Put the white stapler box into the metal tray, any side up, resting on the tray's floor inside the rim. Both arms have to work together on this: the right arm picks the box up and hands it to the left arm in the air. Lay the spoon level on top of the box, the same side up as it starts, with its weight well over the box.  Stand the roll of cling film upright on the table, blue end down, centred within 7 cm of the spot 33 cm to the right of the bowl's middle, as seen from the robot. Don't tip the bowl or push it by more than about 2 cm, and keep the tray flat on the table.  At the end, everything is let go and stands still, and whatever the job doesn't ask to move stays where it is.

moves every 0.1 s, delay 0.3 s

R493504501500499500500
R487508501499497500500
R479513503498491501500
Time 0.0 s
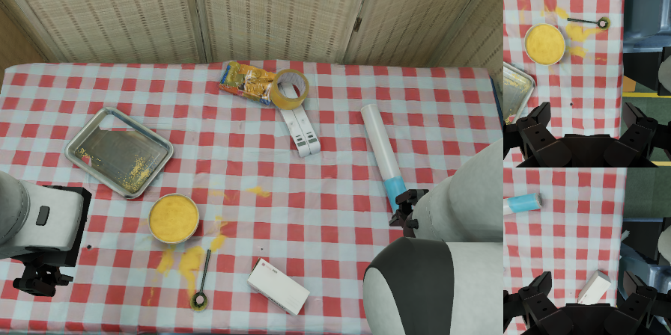C568 R555643272500600497499497400085e552557156 L430643275501600498495498400085e426557158

R477515504497486502500
R477514504496481502500
R478513503495478502500
R479512504495477502500
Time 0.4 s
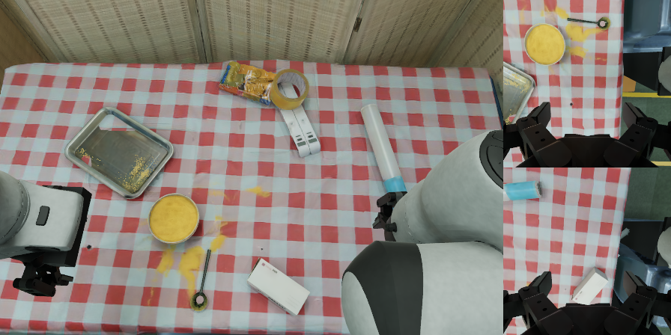C568 R548647272500600495509495401085e553556159 L430643275501600498495498400085e426557158

R480512504494476503500
R480512504494476503500
R479512504494476503500
R479512503494476503500
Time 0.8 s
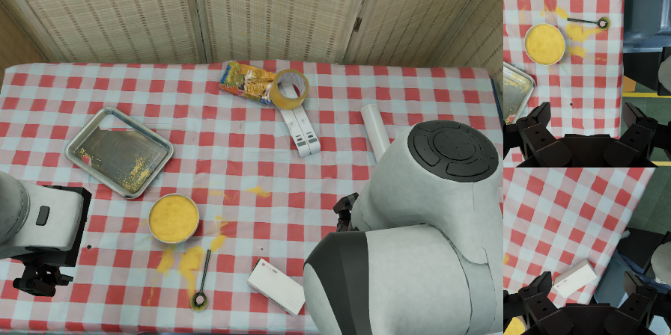C568 R539652273501599488542489410085e556553167 L430643275501600498495498400085e426557158

R479512503494476502500
R480512503494476502500
R480512503495476502500
R480512503495476502500
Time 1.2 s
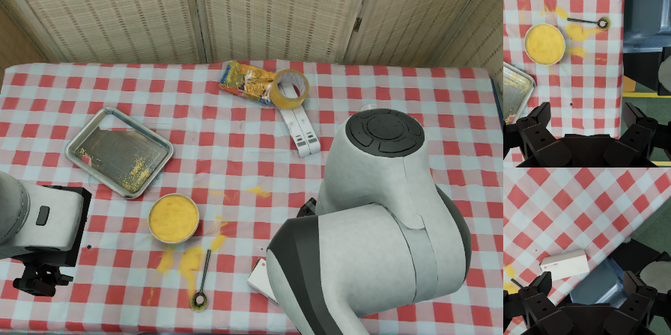C568 R530658273503598480572484433085e556550178 L430643275501600498495498400085e426557158

R480512504495476502500
R480513504494476502500
R481513504494476502500
R481513503494475502500
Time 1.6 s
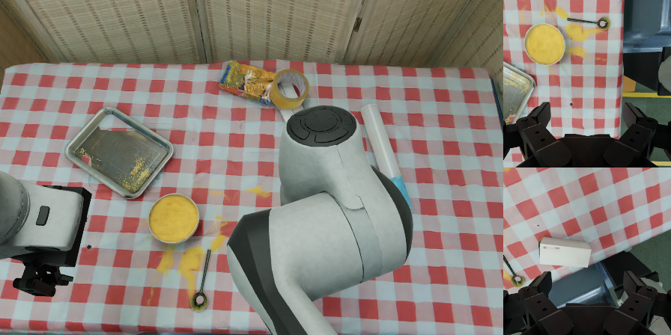C568 R522663274509596474592483465085e553549188 L430643275501600498495498400085e426557158

R480513503495475502500
R481515503495476502500
R483516503495476502500
R484518503494476501500
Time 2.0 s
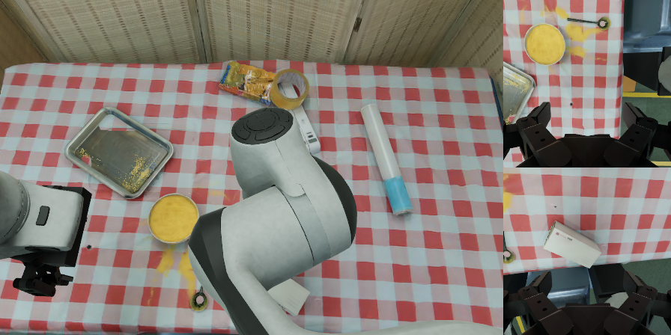C568 R513669275516594471599484504085e548550198 L430643275501600498495498400085e426557158

R484518502494476501500
R485519502495476502500
R488520501495476503500
R492523500495476502500
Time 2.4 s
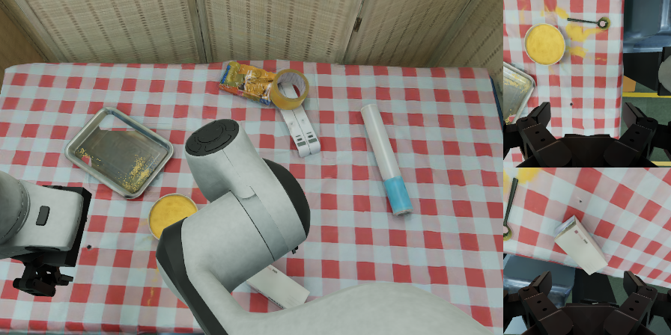C568 R506676275525592470591489541085e543552206 L430643275501600498495498400085e426557158

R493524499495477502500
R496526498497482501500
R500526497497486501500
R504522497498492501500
